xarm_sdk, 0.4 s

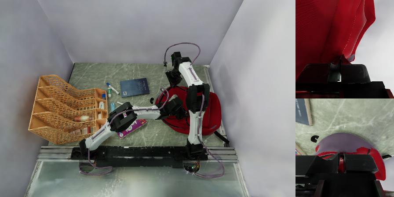R 443 -216 105, 19 15 -97, 46 -89 -4, 10. L 239 -315 63, 31 -79 -53, 20 -49 85, 0. Camera -185 -18 960, 52 -2 -85, 0 -100 3
right.set_servo_cartesian([442.7, -216.1, 104.9, -177.4, -13.6, 26.7])
right.set_gripper_position(100)
left.set_servo_cartesian([238.8, -315.0, 62.9, 122.1, 0.1, 21.6])
left.set_gripper_position(0)

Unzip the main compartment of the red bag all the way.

right.set_servo_cartesian([440.4, -212.6, 92.9, -177.6, -13.0, 28.1])
right.set_gripper_position(0)
left.set_servo_cartesian([231.5, -308.1, 46.1, 125.7, -0.1, 20.6])
